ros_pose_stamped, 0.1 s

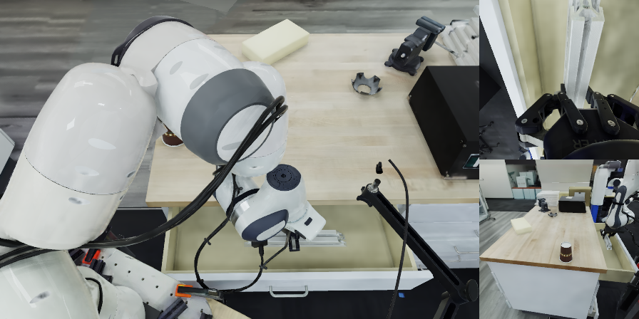R 397 -283 -55, 8 -18 -98, 89 45 -1, 39. Camera 28 -288 831, 51 25 -82, 44 -90 0
pose: {position: {x: 0.3970, y: -0.2825, z: -0.0552}, orientation: {x: 0.523, y: 0.847, z: -0.056, w: 0.081}}
gripper: {position: 0.0394}

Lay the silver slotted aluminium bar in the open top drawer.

pose: {position: {x: 0.3952, y: -0.2836, z: -0.1184}, orientation: {x: 0.518, y: 0.849, z: -0.056, w: 0.088}}
gripper: {position: 0.0000}
